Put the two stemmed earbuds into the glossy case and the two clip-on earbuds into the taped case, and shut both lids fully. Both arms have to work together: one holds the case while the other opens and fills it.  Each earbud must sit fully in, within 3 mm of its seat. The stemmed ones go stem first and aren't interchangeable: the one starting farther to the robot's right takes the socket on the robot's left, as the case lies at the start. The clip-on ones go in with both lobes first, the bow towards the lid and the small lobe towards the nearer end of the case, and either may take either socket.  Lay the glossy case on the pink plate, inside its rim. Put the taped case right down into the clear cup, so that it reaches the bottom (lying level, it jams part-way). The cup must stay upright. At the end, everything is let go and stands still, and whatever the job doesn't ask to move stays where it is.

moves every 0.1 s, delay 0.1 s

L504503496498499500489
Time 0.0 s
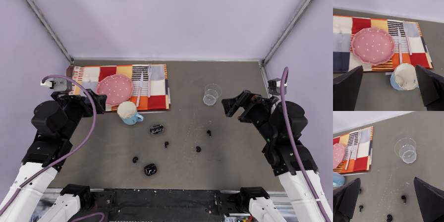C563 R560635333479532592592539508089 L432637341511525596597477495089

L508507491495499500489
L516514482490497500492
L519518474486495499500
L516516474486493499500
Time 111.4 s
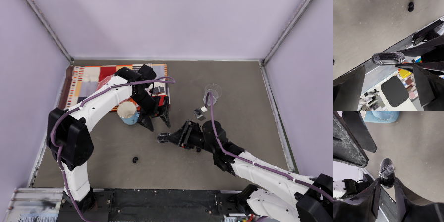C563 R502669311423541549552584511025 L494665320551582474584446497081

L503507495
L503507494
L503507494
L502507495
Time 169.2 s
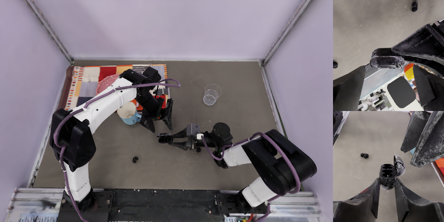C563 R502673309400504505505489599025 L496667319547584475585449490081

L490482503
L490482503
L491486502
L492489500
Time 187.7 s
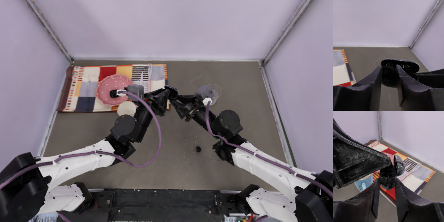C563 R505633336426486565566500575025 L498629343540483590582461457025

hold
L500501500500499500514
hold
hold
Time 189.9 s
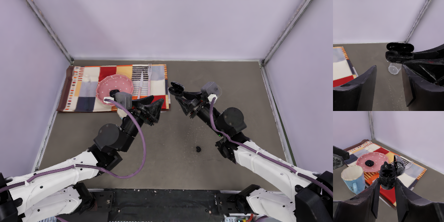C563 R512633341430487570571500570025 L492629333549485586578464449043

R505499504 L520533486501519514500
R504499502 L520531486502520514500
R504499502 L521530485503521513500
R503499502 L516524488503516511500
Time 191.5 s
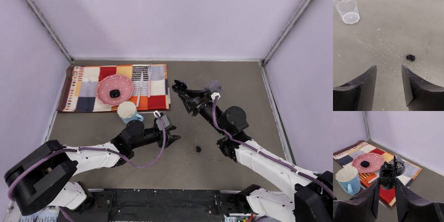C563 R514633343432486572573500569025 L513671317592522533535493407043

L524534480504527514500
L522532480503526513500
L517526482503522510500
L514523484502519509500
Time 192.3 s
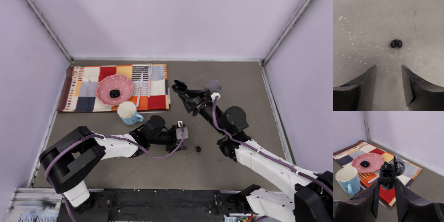C563 R514633343432486572573500569025 L522687310591540502503499400043

L507508492500510503500
L507507492500509503500
L507506492500509502500
L507506493500509502500
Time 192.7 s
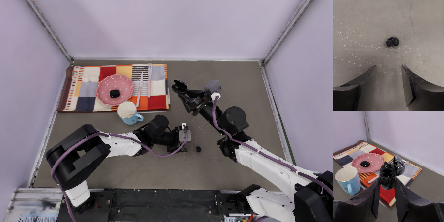C563 R514633343432486572573500569025 L523691309590544497497500400043

L506504493500508502500
L505502494500507501500
L504499495500506500500
L504498496500505499500
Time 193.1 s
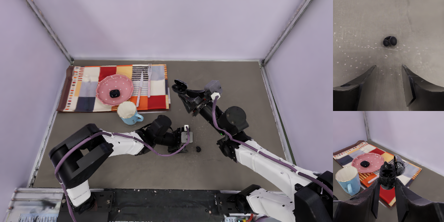C563 R514633343432486572573500569025 L524692308588546494494500400043

L504497497500505499500
L504497497500504499500
L503497497500504499500
L501499497
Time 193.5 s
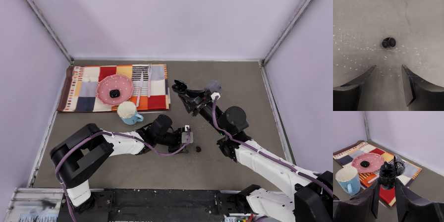C563 R514633343432486572573500569025 L525692308588546493492500400043

L500500498
hold
hold
hold
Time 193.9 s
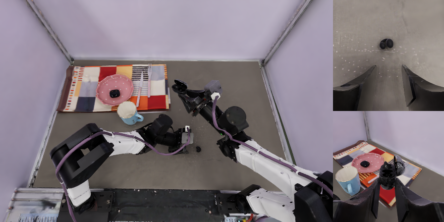C563 R514633343432486572573500569025 L525692307588546490489500401043

hold
L505501501500498500500
L510503501
L518505501500496500500
L523506503500494500500
L523505505500492499500
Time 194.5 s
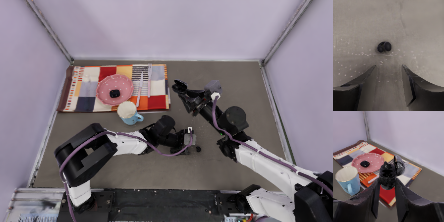C563 R514633343432486572573500569025 L527693306588546488487499401043

L518501508501492498500
L515499509501493498500
L513497510502493498500
L514497509502494498500
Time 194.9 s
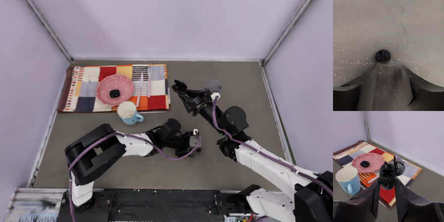C563 R514633343432486572573500569025 L532696304588547490490498401043

L513498508502495498500
L512499507501495498500
L512499508501495498500
L512499507501495498500
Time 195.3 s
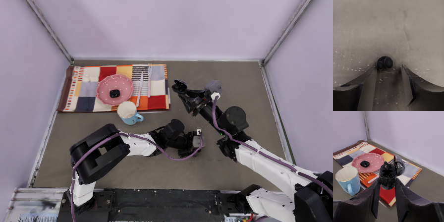C563 R514633343432486572573500569025 L535697305588547491491499400043

L509499506501495498500
L506499506501496498500
L503499506501496499500
L502499506501496499500
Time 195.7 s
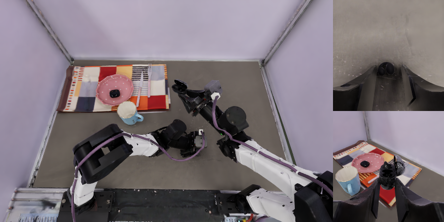C563 R514633343432486572573500569025 L538697305588546492491499400043

L502499505500496499500
L501499505500496499500
L501499505500496499500
L501499504501497499500
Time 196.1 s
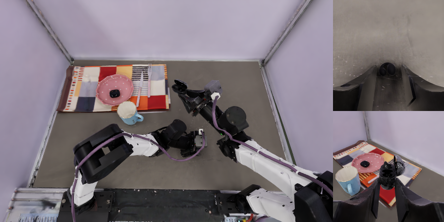C563 R514633343432486572573500569025 L538697306589546493493499400043

L501499502
hold
hold
L498501498
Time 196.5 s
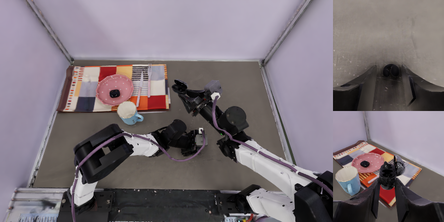C563 R514633343432486572573500569025 L539696307589545496495501400043

L498502498
L498502498
L498502498
L498502498
L498502498
L499501499
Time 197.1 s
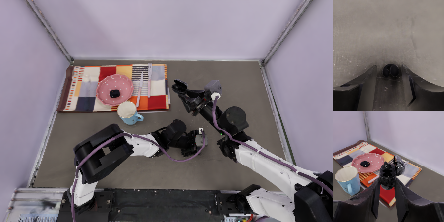C563 R514633343432486572573500569025 L538697307589545496495500400043

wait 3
L500501499
L500502499
L500502499
hold
L500502499500500500466
L500502499500500500466
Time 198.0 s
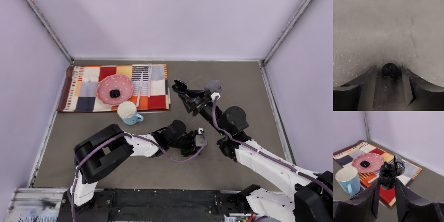C563 R514633343432486572573500569025 L538697307589545496495500400039

L500502500499500500476
L500502500499500501485
L500502500499500501485
L499502500499500501485
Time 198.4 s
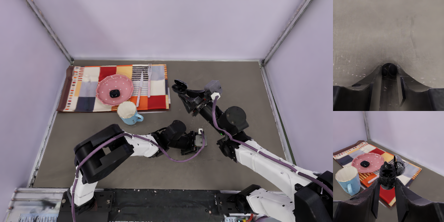C563 R514633343432486572573500569025 L538697307589545496495501400026

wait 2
L499495500
L499489500
L498475499500501502490
L496461498
L485458493504504506490
L478455491509507507490
L469463487514511510490
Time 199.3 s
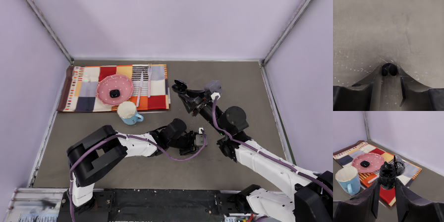C563 R514633343432486572573500569025 L535693305586550494494498400026

L460478483515513515490
L466491485512511514490
L461501483512511517490
L457503483514512518490
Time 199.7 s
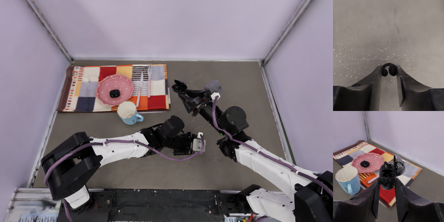C563 R514633343432486572573500569025 L528685302581558491483509402026

L453501482516513520490
L454495483518514520490
L457494486518515520490
L458497487518515521490
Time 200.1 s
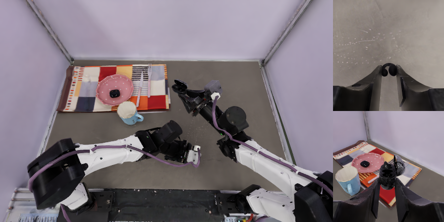C563 R514633343432486572573500569025 L517686296569572490469516406026

L459499490518515522490
L463497492518515522490
L469493495519515521490
L474489499519515520490
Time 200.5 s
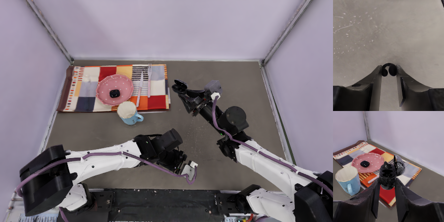C563 R514633343432486572573500569025 L507689291551586491451520415026

L482486504520515519490
L485486506520515519490
L489488509519515520490
L490493509518515522490
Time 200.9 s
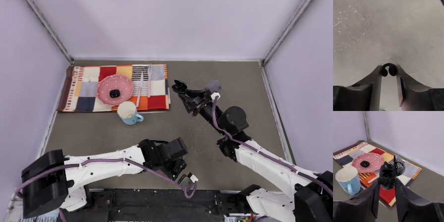C563 R514633343432486572573500569025 L505687290536593499436524427026

L492497511518514524490
L494496512518514524490
L498493514519514524490
L501491516519515523490
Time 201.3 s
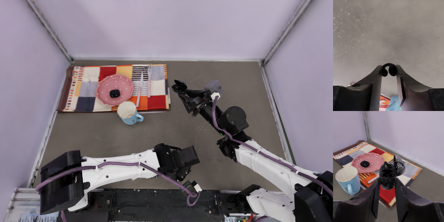C563 R514633343432486572573500569025 L506687291518598509422520441026

L504490518519515524490
L505490519519515524490
L506491520518514524490
L505491520518514524490
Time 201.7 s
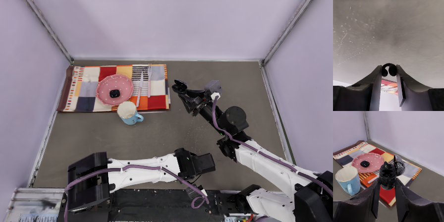C563 R514633343432486572573500569025 L513688295504597523412514455026

L500498518515512521490
L497505515513510517490
L492509511509507513490
L492509509507505509490
